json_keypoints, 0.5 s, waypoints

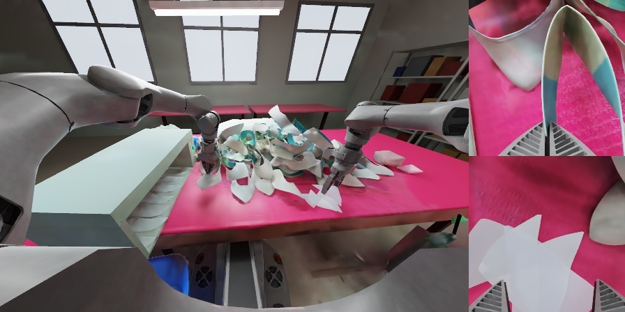R 263 -470 71, -1 2 -100, 40 -91 -3, 87. L 393 182 91, 25 16 -95, -24 -94 -23, 1. Base. Camera -239 23 559, 87 0 -50, 0 -100 0
{"right": {"points": [264.2, -472.7, 190.6, 241.5, -420.8, 72.1, 284.8, -518.6, 69.3]}, "left": {"points": [362.4, 162.2, 205.7, 390.3, 172.2, 89.0, 395.3, 191.7, 93.7]}, "base": [0.0, 0.0, 0.000]}

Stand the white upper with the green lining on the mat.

{"right": {"points": [231.4, -419.4, 205.7, 208.9, -368.8, 87.4, 250.3, -463.5, 84.1]}, "left": {"points": [266.5, 181.0, 221.1, 296.7, 175.8, 104.6, 310.3, 189.7, 109.2]}}
